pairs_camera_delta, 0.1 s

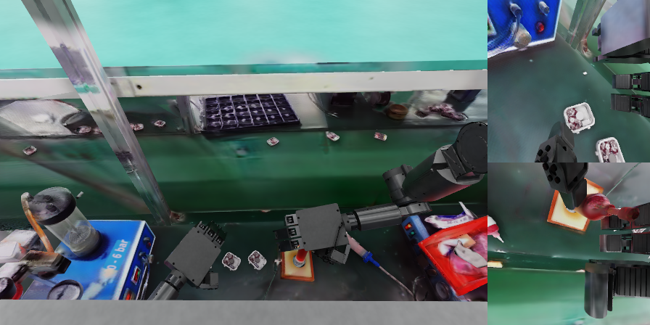R 164 227 654, 4 53 84, 92 30 -24, 31, tips -60 -70 134, -65 -107 130, -41 -125 130, -6 -90 64. L -122 271 682, -22 58 78, 9 -79 61, 72, tips -58 71 137, -71 150 129, -49 176 130, -11 105 32. Base. Camera 755, 0 -66 -75

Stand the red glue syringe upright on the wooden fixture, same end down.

R: position x=+0 y=-2 z=-2 rotation rx=+0.0 ry=+0.1 rz=+0.1 grip=+31 thumb thumb_x=+0 thumb_y=+12 thumb_z=+8 index index_x=-8 index_y=-16 index_z=+10 middle middle_x=-9 middle_y=-18 middle_z=+9 ring ring_x=+0 ring_y=+0 ring_z=+0 | L: position x=+0 y=+0 z=+0 rotation rx=+0.0 ry=+0.0 rz=-0.1 grip=+2 thumb thumb_x=+0 thumb_y=+0 thumb_z=+0 index index_x=+0 index_y=+0 index_z=+0 middle middle_x=+0 middle_y=+0 middle_z=+0 | base forward=+0 left=+0 turn_left=+0.0
